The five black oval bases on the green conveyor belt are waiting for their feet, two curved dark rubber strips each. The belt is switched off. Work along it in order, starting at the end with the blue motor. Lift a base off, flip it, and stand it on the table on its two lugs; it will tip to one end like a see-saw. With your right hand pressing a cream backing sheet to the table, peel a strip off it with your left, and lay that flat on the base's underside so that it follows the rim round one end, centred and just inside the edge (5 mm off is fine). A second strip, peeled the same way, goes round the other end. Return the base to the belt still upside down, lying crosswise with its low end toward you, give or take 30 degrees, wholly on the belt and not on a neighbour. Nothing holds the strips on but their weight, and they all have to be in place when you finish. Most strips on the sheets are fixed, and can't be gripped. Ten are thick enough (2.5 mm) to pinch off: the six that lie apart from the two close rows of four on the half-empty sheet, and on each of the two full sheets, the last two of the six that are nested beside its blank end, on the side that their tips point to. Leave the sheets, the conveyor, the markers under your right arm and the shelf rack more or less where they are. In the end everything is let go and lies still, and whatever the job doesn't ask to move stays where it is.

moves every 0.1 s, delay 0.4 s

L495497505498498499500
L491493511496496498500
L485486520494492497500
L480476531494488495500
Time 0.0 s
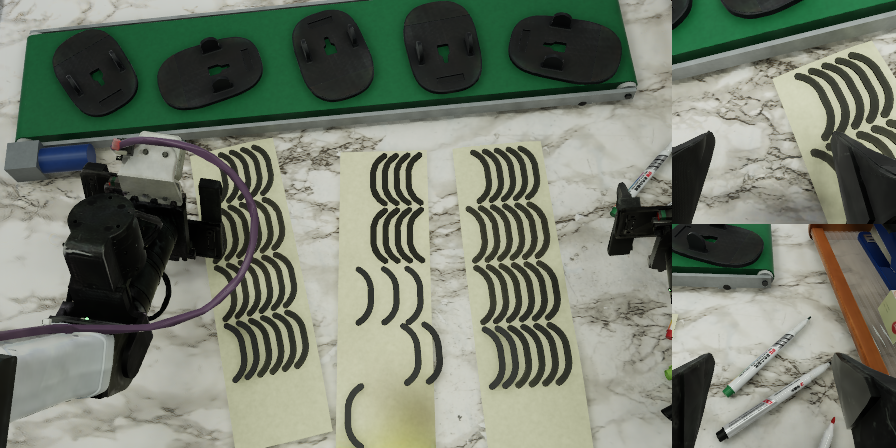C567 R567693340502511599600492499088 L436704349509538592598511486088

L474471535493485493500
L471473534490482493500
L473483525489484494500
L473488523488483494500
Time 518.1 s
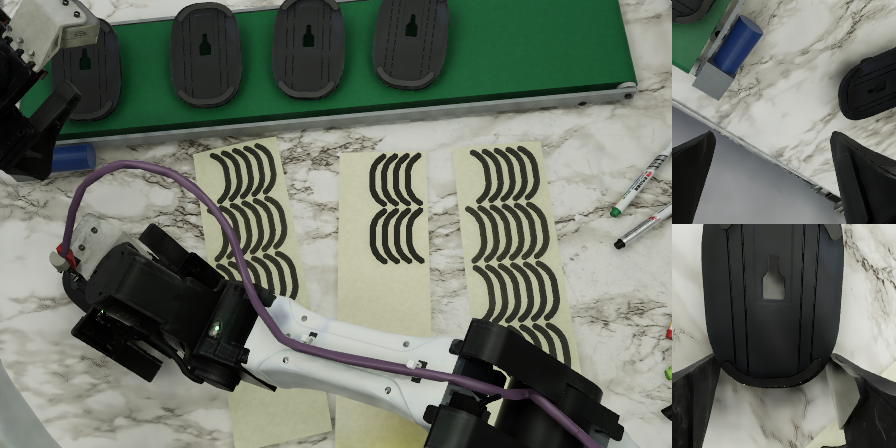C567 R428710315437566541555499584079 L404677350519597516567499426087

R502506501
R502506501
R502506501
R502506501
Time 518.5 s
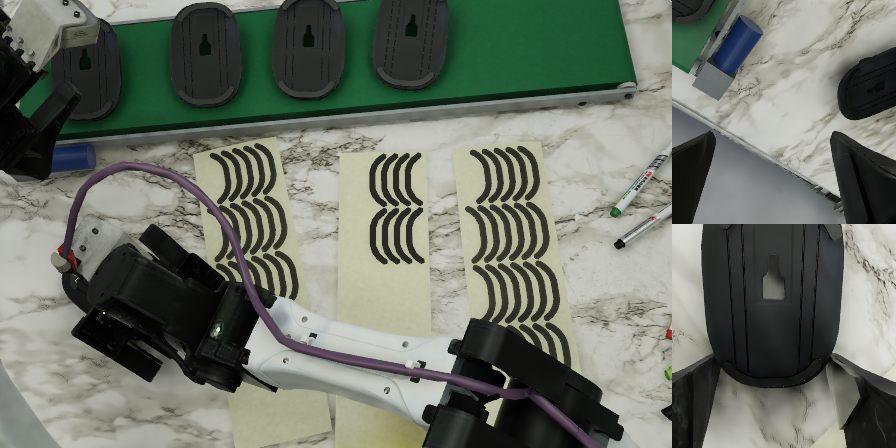C567 R427710315437565542555499584079 L404677350519597516567499426087

R502506501
R502506500
R503506500
R503506500
R503505500
R502505499
R502505499
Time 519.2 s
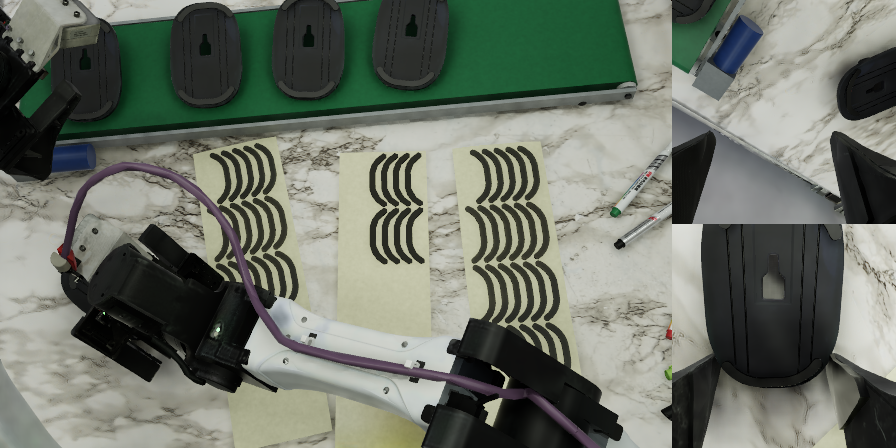C567 R427710315437565542555499584079 L404677350519597516567499426087

R502505499
R502505499
R502505499
R502504499
R502504499
R502504499
R502504499
R502504499
R502504499
R502504499
R502502500500500498514 L500500500500500500460
R502499499500500499510 L500500499500500500460
R502499499500500499509 L500500499500500500460
R502499499 L500500500500500500468
R504498498 L500500500500500500472
R505497497 L500500499500500500484
R507496496
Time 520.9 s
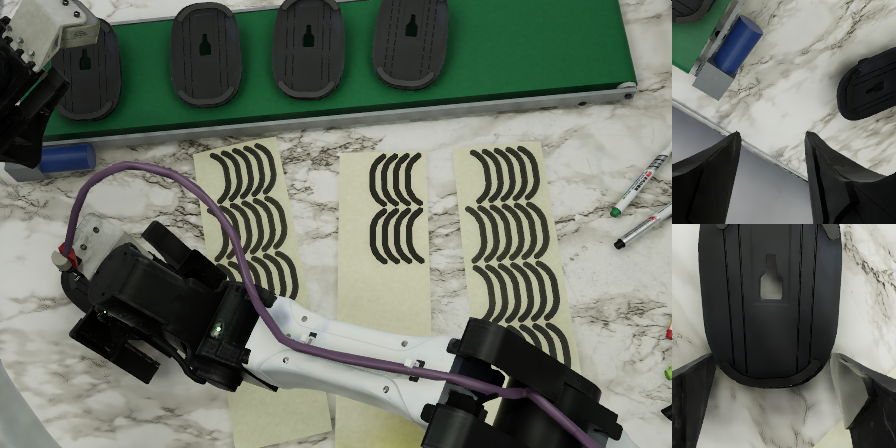C567 R427711315437565542555500584086 L404677350519597516567499426047

R509494494
R513492493
R515490491
R517481490499499497500 L504503495500498503500
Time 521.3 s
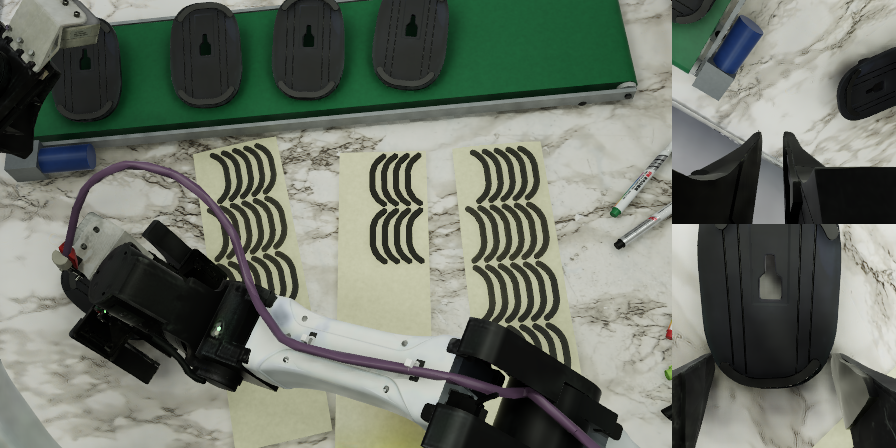C567 R427711315437565542555500583087 L404677350519597516567499426017

R517471490499499496500 L509506490500497506500
R518458488499499497500 L513510483500495510500
R519445488 L515507482503494514500
R515443489 L512501490505495513500
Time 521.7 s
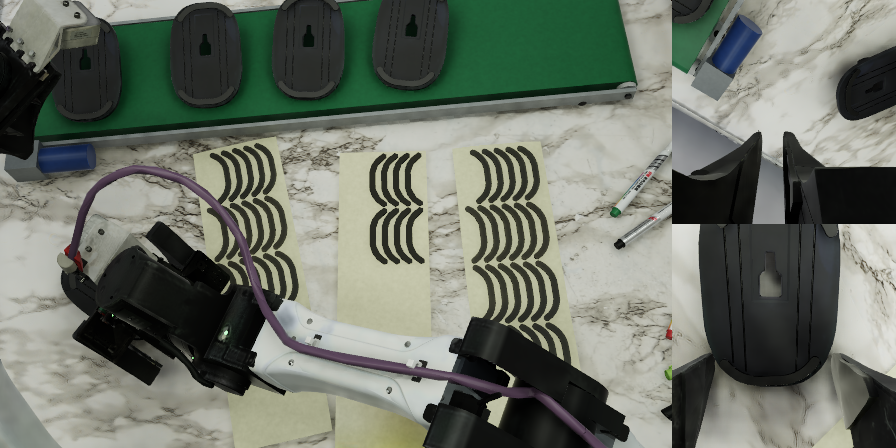C567 R428711315435563542555500584087 L404677350519597515567498426017

R519436488502499503500 L509502491506493515500
R522429487504499507500 L507506491506492516500
R516432489505499509500 L504507492504493513500
R513425490506499512500 L506506491504493514500
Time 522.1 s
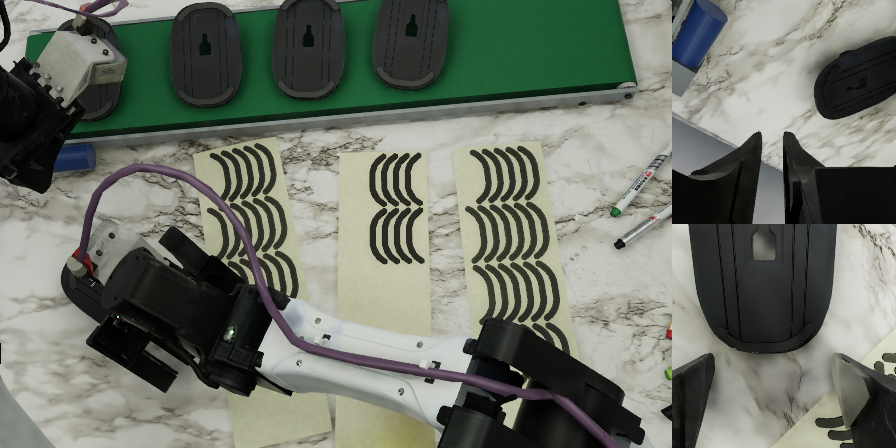C567 R434711312441570540555499583087 L408683342513599510569498428017

R514429490506499514500 L507506493506492515500
R525438485506499512500 L509512485505491517500
R526441485506499513500 L511512483505491517500
R509440492507499515500 L506505493506492514500
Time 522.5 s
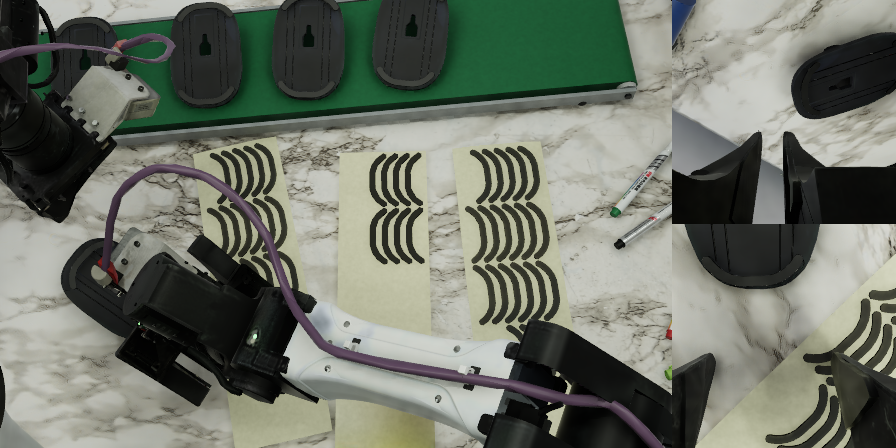C567 R444707308446575538555498584087 L411686336501599511571507430017

R502441495507499517500 L501506498507492512500
R499445497507499517500 L499508501507493511500
R504450495507499515500 L498511499506494510500
R502449496507499515500 L500509499506495509500
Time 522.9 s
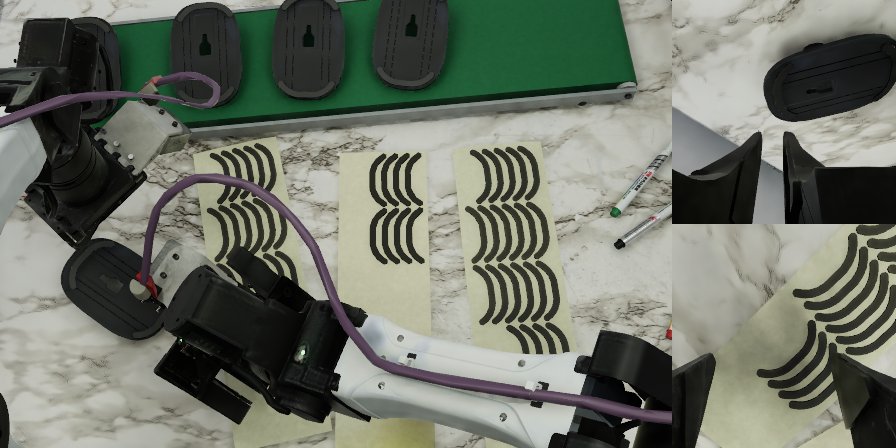C567 R456704302448577536555497584087 L415691329488599510572516433017

R495447499507500515500 L501504503506497507500
R492448500507499516500 L498502506507497506500
R492450500507499515500 L496502508506498504500
R494453499506499514500 L495503508505498504500
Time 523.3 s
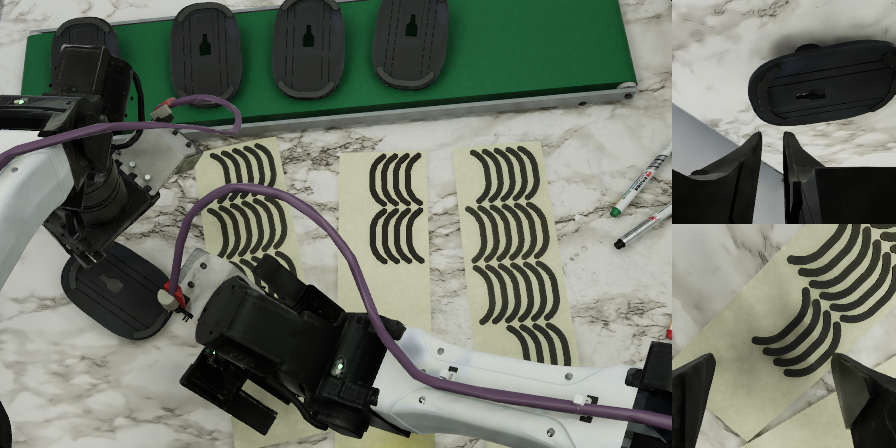C567 R462702300447577537555497584087 L416696326479597510574522436017

R494453499506499514500 L495504508505499503500
R494452499506499514500 L495504508504499503500
R493453500507499514500 L495505506503499503500
R490453501507500514500 L495502506503499503500
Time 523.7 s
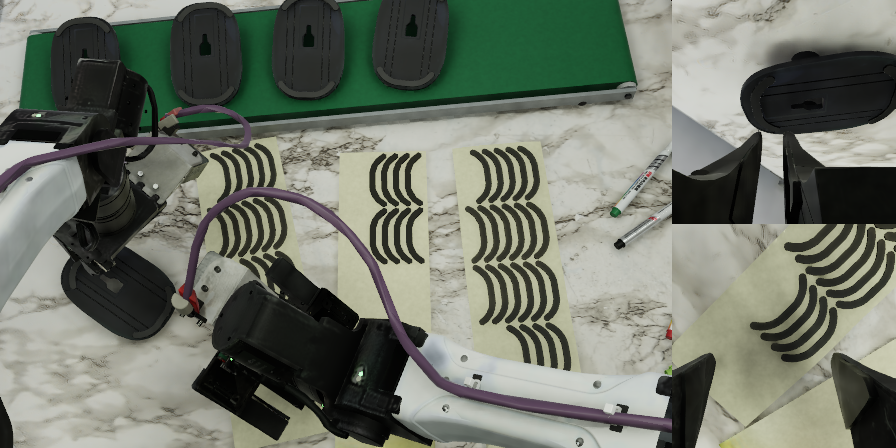C567 R465701299446576537555498584087 L416699326476596512574526438017

R487454502507500514500 L495501505502499503500
R486455503506499514500 L495500504502499503500
R486455503506500514500 L495500504502499503500
R486455504506500514500 L495500504501499503500
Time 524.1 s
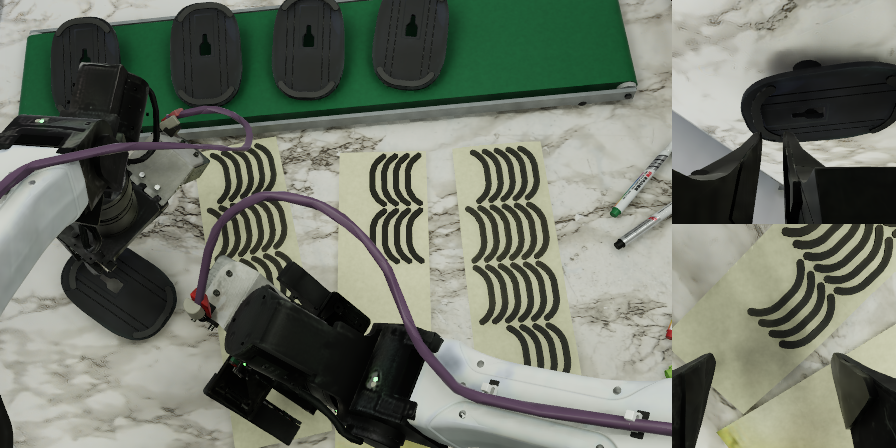C567 R467700297446576537555498584087 L416700327476596514574527438017

R487457503506500513500 L496500503501499503500
R489465503505500511500 L497500502
R494479502503500507500 L498500502
R498493502
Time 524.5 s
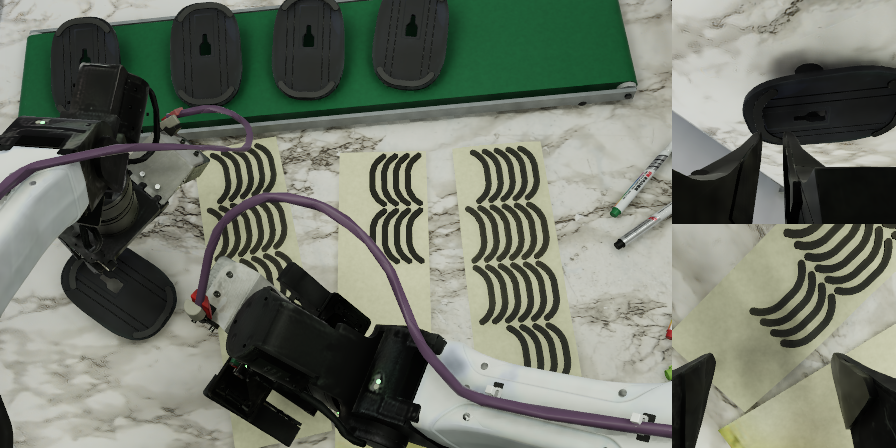C567 R467698297445575538554498584087 L415700327476596515574528439017

R501502502
R502506501
R503506501
R502505501
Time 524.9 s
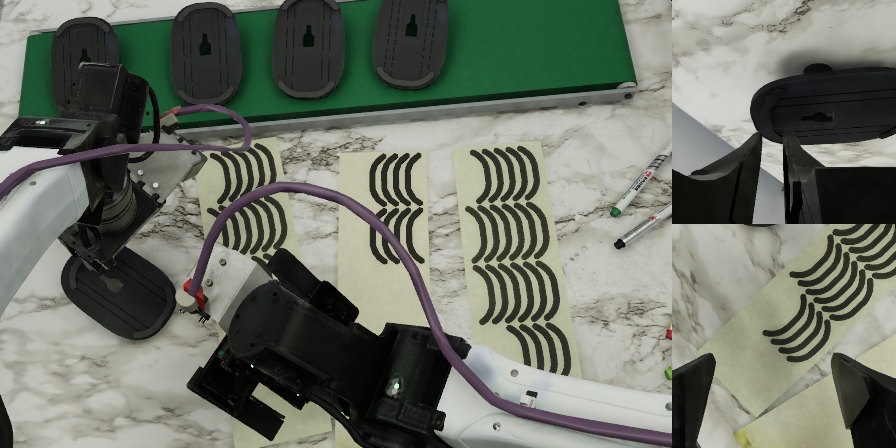C567 R463688298436566541554500584087 L414700328474595516573530439017

R502505500
R502505500
R502505500
R502505500
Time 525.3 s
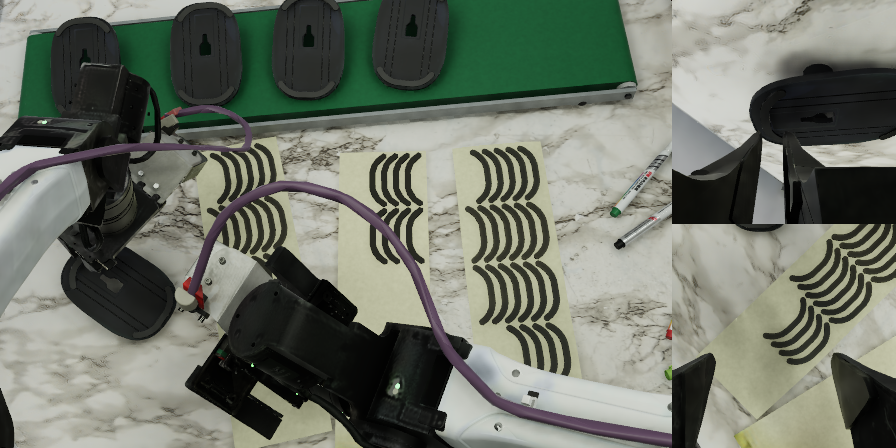C567 R463687298436565541554500584087 L414700328473595515574530439017

R502505500
R502505500
R502505500 L499500502
R502505500 L497500503502499499500
R502505500 L495502503
R502504499 L494504504502498498500
R501504499 L496506504
R500503499 L498508503
L500509502
L501509501
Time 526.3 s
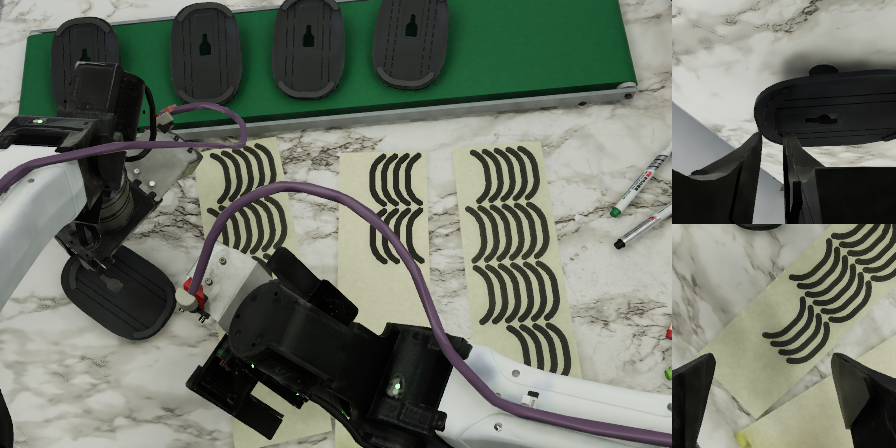C567 R463688298436565541554500584087 L413700328473595516575531441017

L501509500
L501510499
L501510498
L500510497
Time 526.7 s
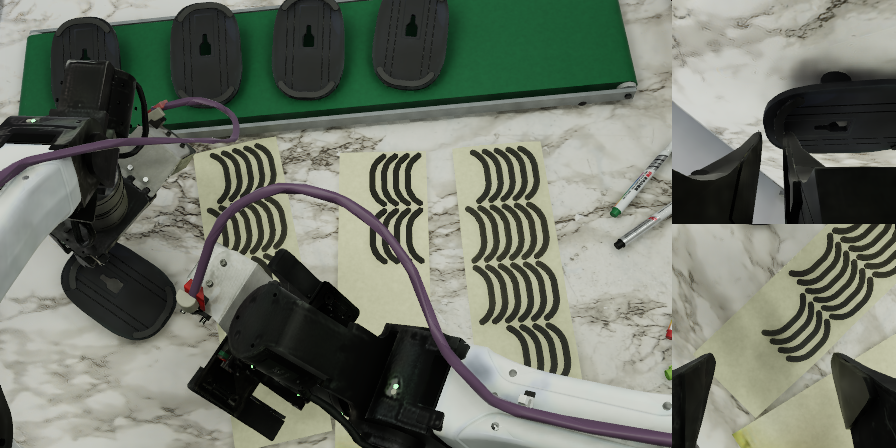C567 R464689298437566541554500584087 L412701330473595517576532443017

L501509495
L501508495
L501508494
L501508494498502499500
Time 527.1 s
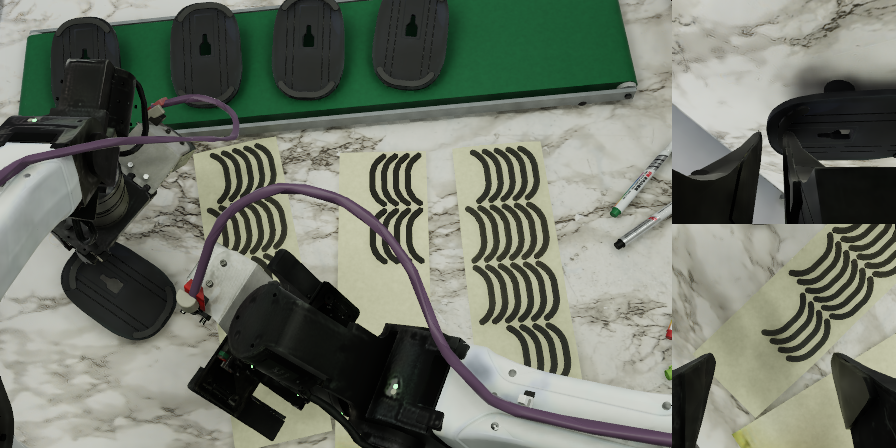C567 R464689298437566541554500584087 L412702331473595518576532444017

L501507494
L501504496
L501501499
hold
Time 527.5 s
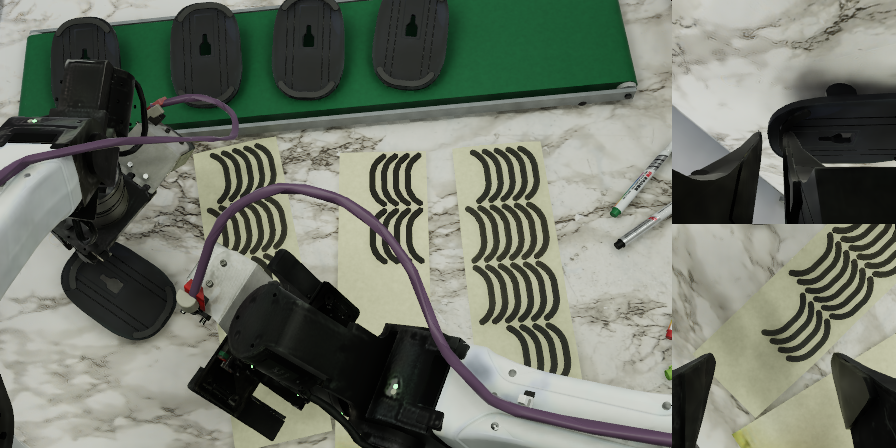C567 R464689298437566541554500584087 L411703331473595518576532444017

hold
L501499500501500500483
L500499500501500500483
L500499500500500500489
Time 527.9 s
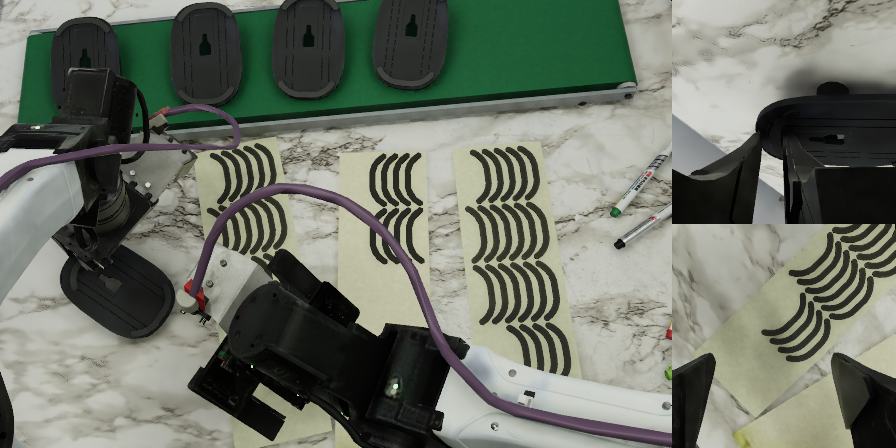C567 R464689298437566541554500584087 L412704330474595516576531442017

L500498500
L500497500
L500497500
L500496500501500500496
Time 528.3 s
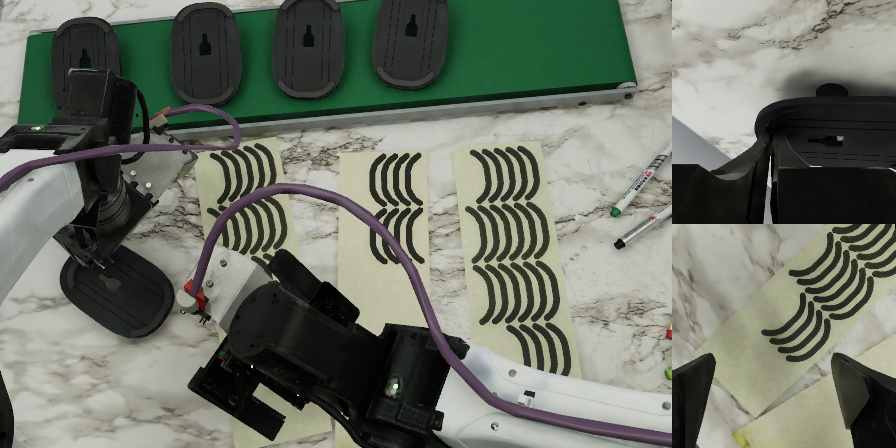C567 R464689298437566541554500584087 L412704330474595517576531442005

L500496500
L500494501502500500496
L500492501
L500490502504500500496
L500487502505500500496
L499486500503498499496
L497488498501496499496
L497491497499496499496
L498492498500497499496
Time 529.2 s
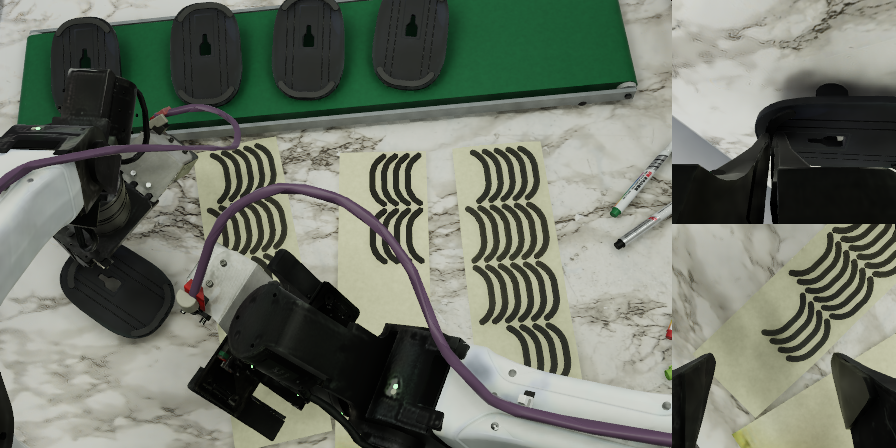C567 R464689298437566541554500584087 L412704330474595517576531442004

L500492501
L500493502
L500493502
L500493502
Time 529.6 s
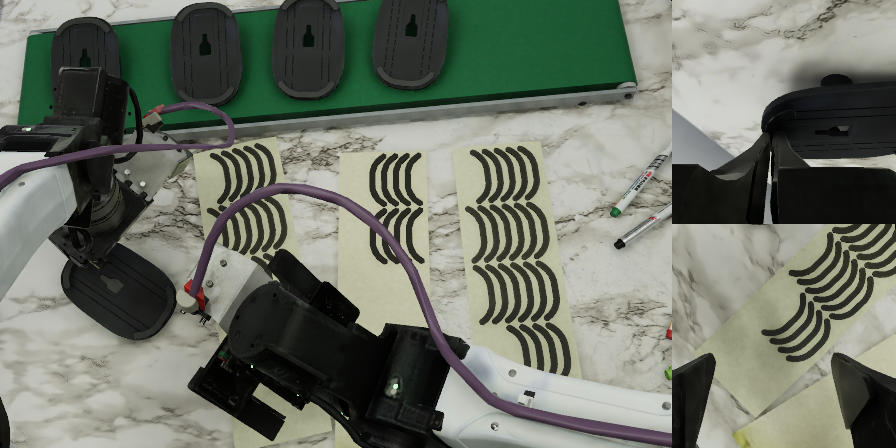C567 R464689298437566541554500584087 L411702329475595517576531443005

L500493502
L500494502
L500496501
L500497501
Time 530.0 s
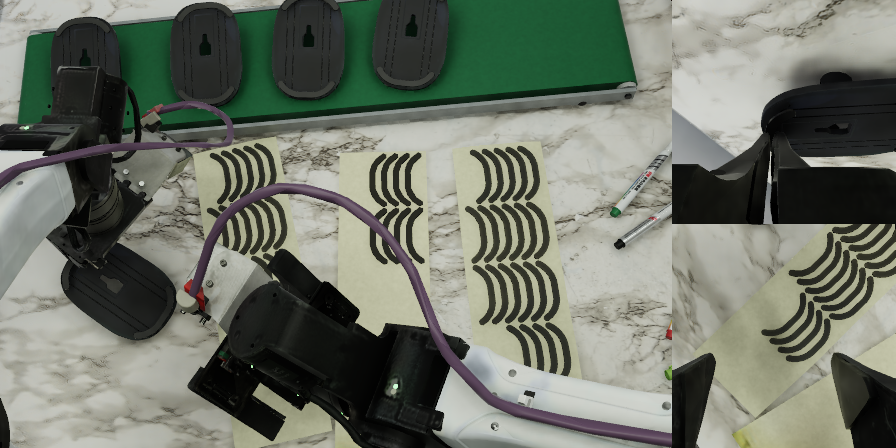C567 R464689298437566541554500584087 L411702329475595517577530443005

hold
hold
hold
hold
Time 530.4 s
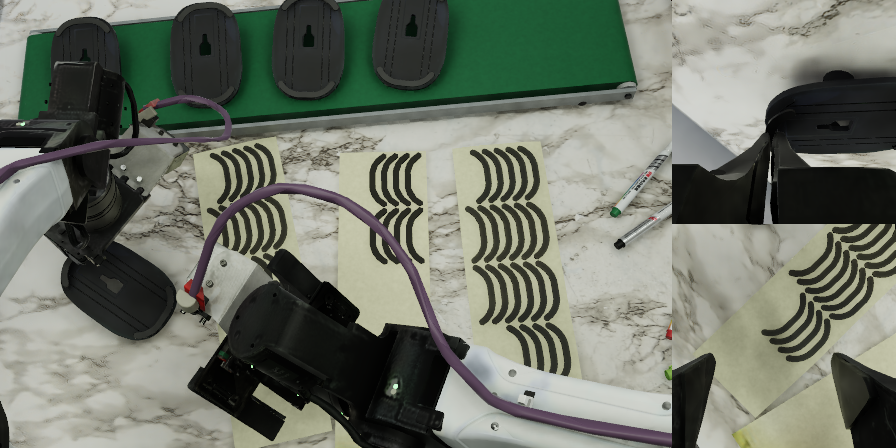C567 R464689298437566541554500584087 L411701329475595517578530445005

L499502499500497500496
L498503497500495500496
L497504497500494500496
L497505497499495500496
L498506498
L499507499
L499508499
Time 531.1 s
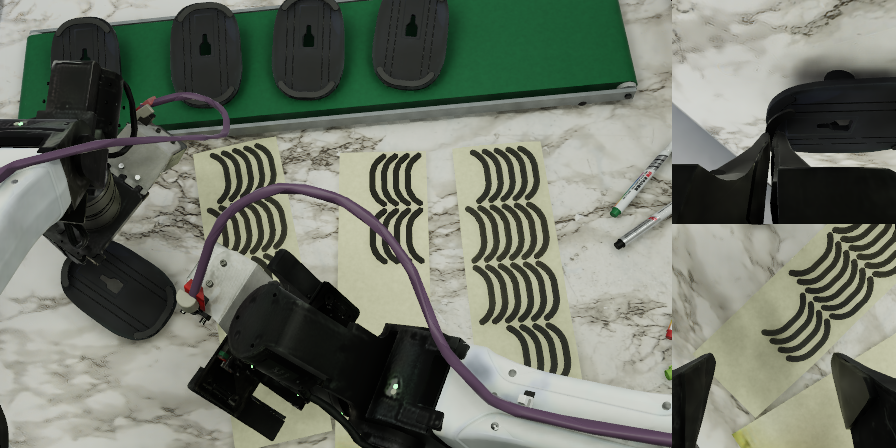C567 R464689298437566541554500584087 L411701329475595518579531447005

L499509499
L499509499
L499510500
L499510500
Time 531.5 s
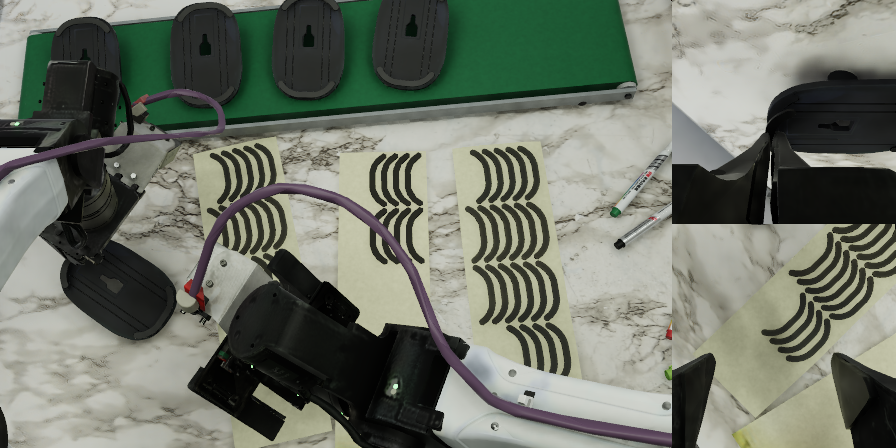C567 R464689298437566541554500584087 L411701329475595517581531450005

L499510500
L499510500
L499510500
L500509500
L500509499
L500506498
L500503498
L500502497
L500501497
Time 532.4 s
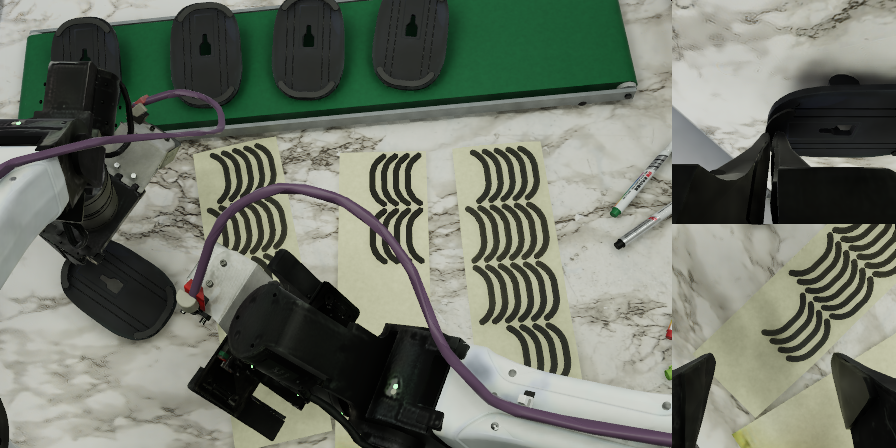C567 R464689298437566541554500584087 L410702329475595517581530450005

L500501498
hold
hold
hold
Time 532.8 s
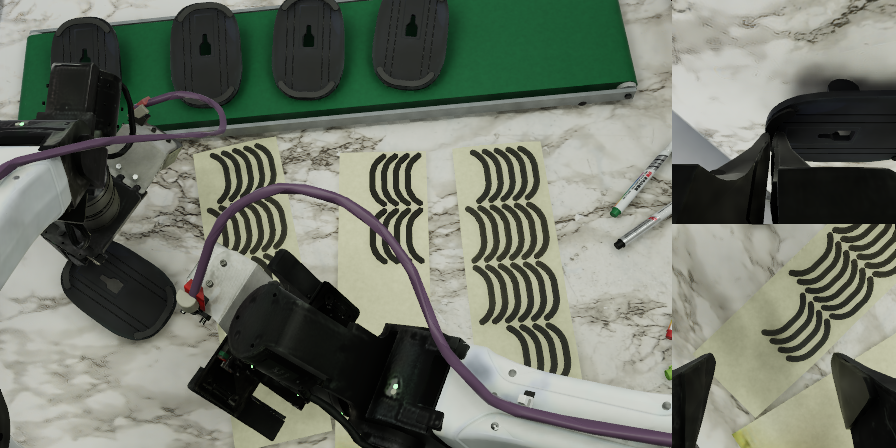C567 R464689298437566541554500584087 L410703329475595516581530450005

L499500498
L499500498
L498501498
L498500498
L498500499
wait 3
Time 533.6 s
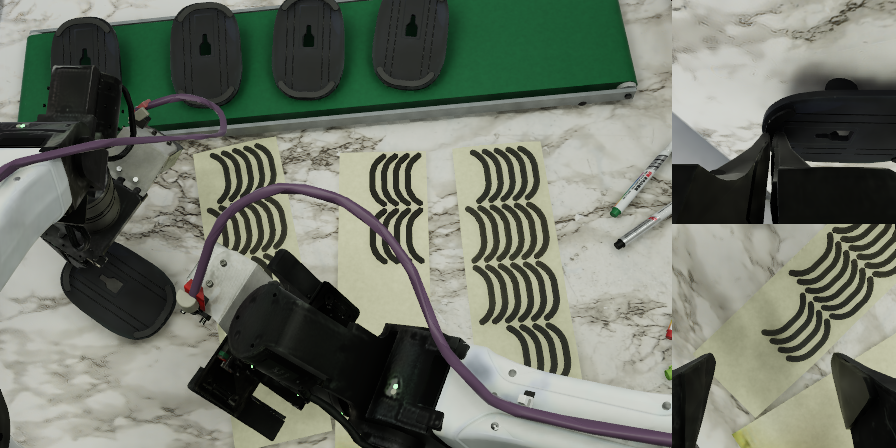C567 R464689298437566541554500584087 L410703329475595516581530450005

hold
L500498500
L500498500
L500498500
L500498500
L500498500
L500498500
L500498500
L500498500
L500498500
L500498500
hold
L500498500
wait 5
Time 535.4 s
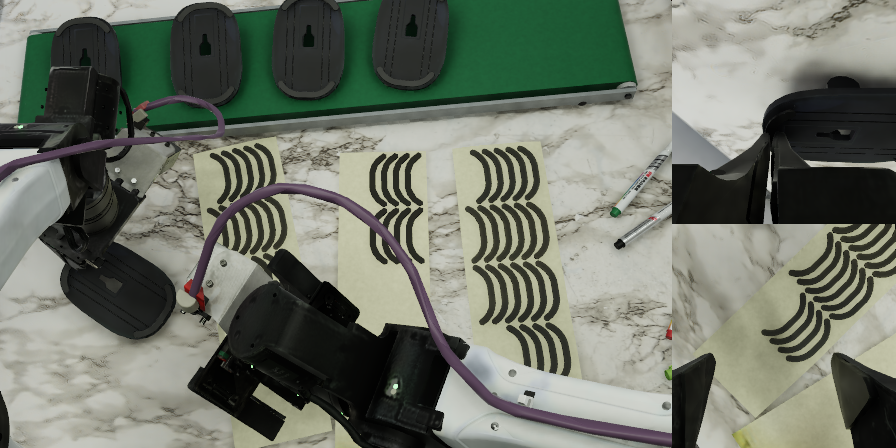C567 R464689298437566541554500584087 L410703329475595516581530450005

L500500500500500501514
L500500500500500501505
hold
hold
hold
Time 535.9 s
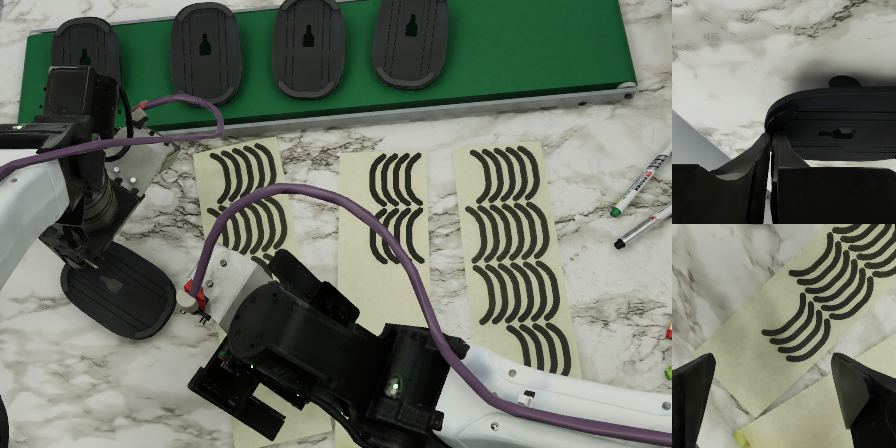C567 R464689298437566541554500584087 L410703329475595516581530450005

hold
R494500503 L500497500501500500500
R489500506 L500494501503500500500
R481501510 L500489502505500500500
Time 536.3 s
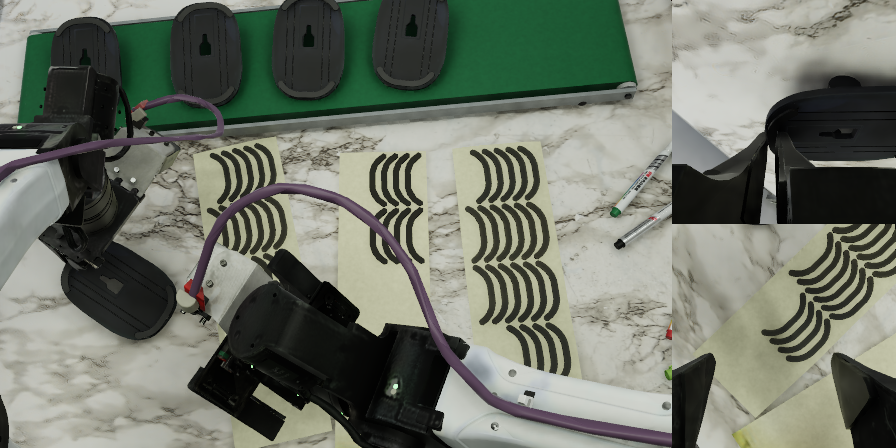C567 R464689298437566541554500584087 L410703329475595516581530450009

R477505512 L500485503506500500500
R474511513 L500481502504500500500
R474513514499500497500 L500478500500500500500
R469513516499500496500 L499470502497501499500
R467514518499500496500 L499459507496502498500
R478514513499500496500 L499467507497502498500
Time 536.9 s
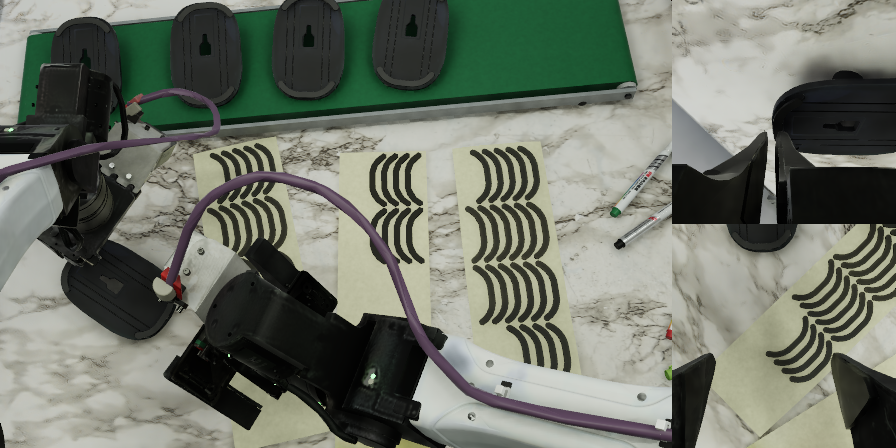C567 R457687301435564542554500584087 L410700329475595520581532451009

R479517513499500495500 L496473511495506492500
R478519514498500494500 L494482514492510488500
R481514513499500495500 L495488514493509488500
R478517515499500495500 L496491522495512485500
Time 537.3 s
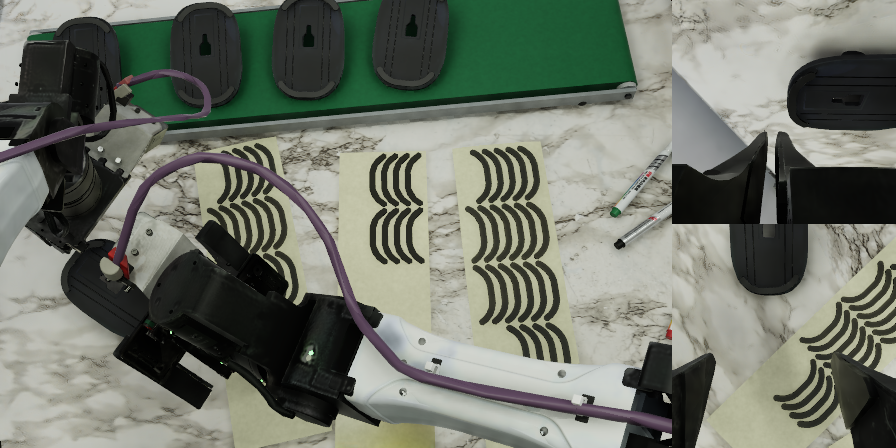C567 R445687306434562542554501584087 L409690331474594521581533451009

R482521513498500493500 L500496521494515483500
R483518512498500494500 L501497521495513485500
R488524511498500494500 L500497524497513484500
R496529507498499492500 L502499520497514484500
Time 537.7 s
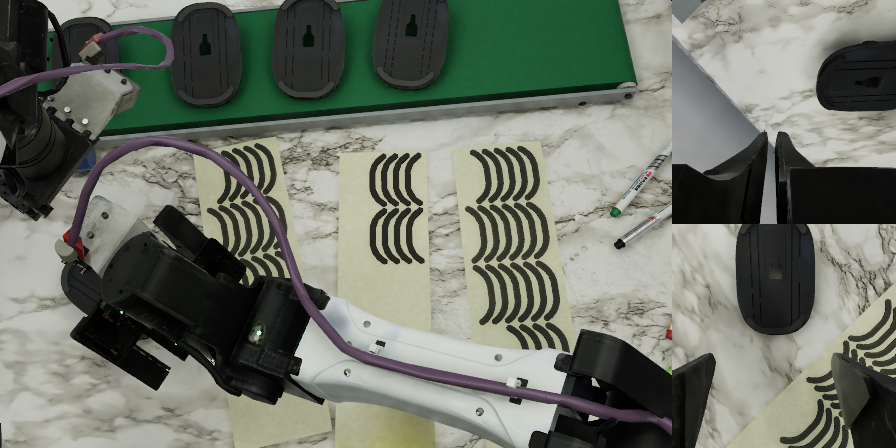C567 R436688310433561542554501584087 L406682335482596520581526447009

R496526507498499493500 L502498520498513484500
R496526507498499494500 L501500519498511485500
R499525505498499495500 L504501516498510486500
R500524504498499495500 L505502515499509488500
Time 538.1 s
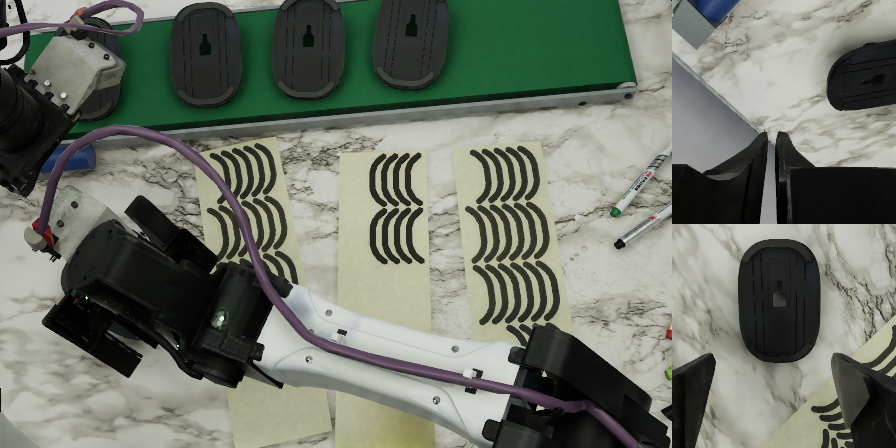C567 R429690313434562543555501584087 L404679341495598518577516438009

R501521503499499495500 L505503512499508489500
R501520502499499496500 L505503510499507490500
R503520501499499496500 L504503510499506491500
R504521501499499496500 L504504511499505491500
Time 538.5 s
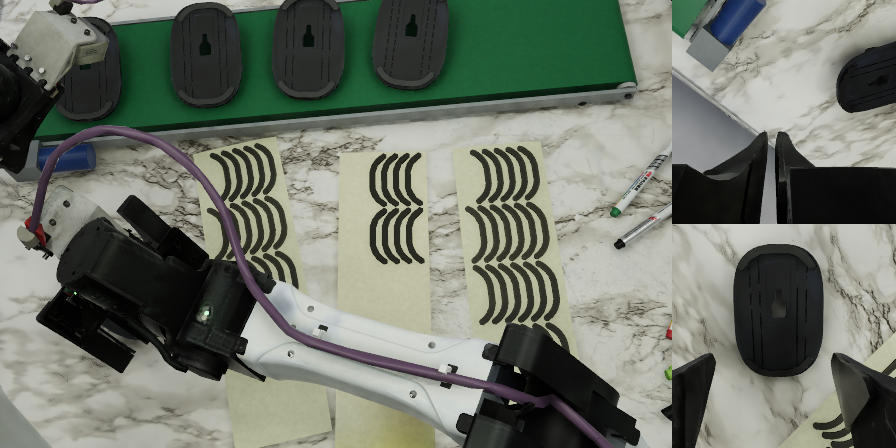C567 R426694315435563542555500584087 L403677346506598518573508432009

R504523501499499496500 L504504510499504491500
R504523501499499496500 L504505508499503492500
R504523501499499496500 L504506506499503493500
R504523501499499496500 L505506504499502494500
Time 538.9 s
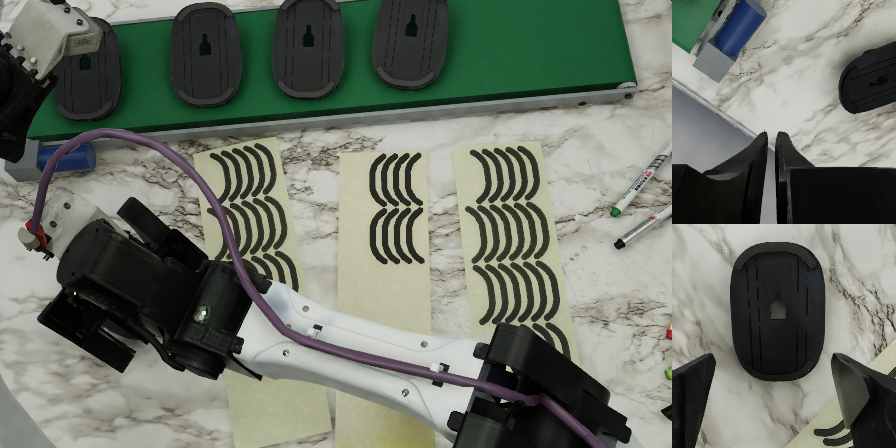C567 R425696315435563542555500584087 L402675348512598517570504428009

R505523500499499496500 L505506505500502495500
R505521500498499496500 L504506506500501495500
R505516500498499497500 L504506506500501495500
R502506501 L503505506500501496500
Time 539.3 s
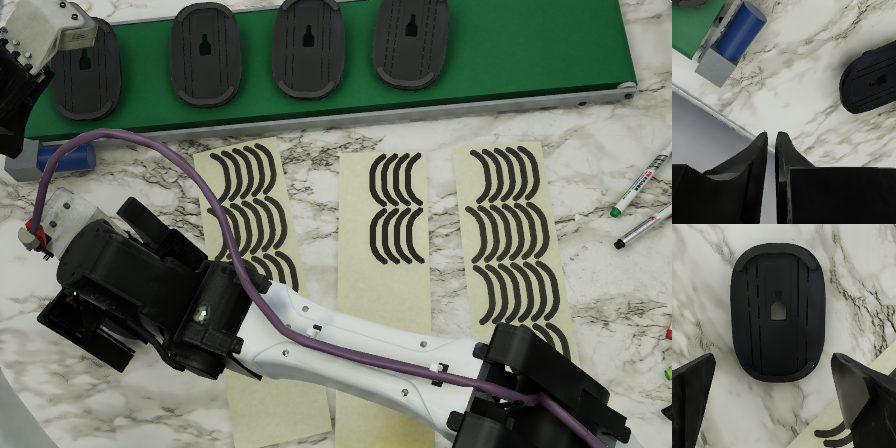C567 R425696316435563542555500584087 L402675349515598516568502427009

L502504504500501497500
R499495498 L501501502
R498495497
R498495498
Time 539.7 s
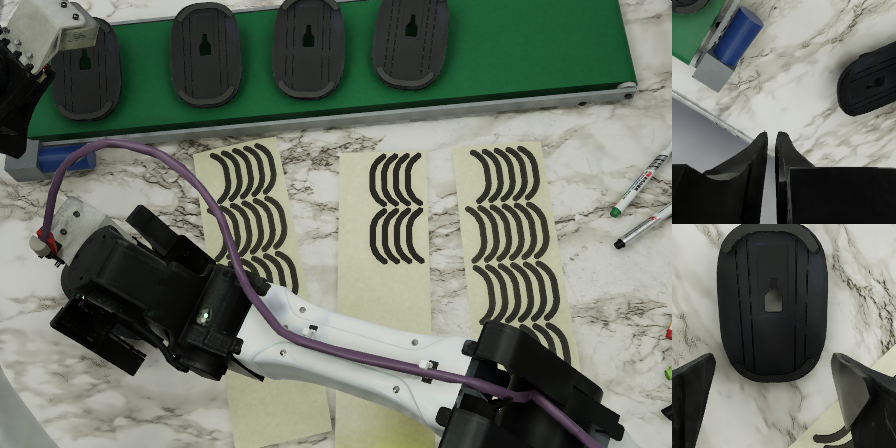C567 R427702316437566542555499584087 L403676350517597516568500427009

R499496498
R499496498
R499496499
R499496499
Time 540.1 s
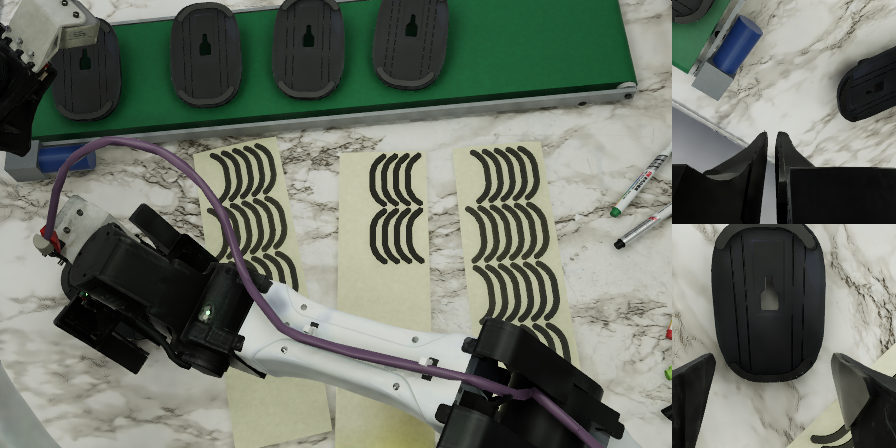C567 R427703316437566541555499584087 L404677350520597516567499426009

R499496500
R500496500
R503502496
R506507493
R508510490
R505500493502500503500
R498486495503500507500
R500500500500500500500
R500500500
